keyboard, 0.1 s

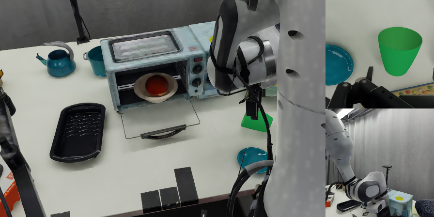R 267 626 649, 23 97 8, 42 -18 89, 88. Camera 722, -3 69 72, 100 4 0

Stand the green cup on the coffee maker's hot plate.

> d1 f6
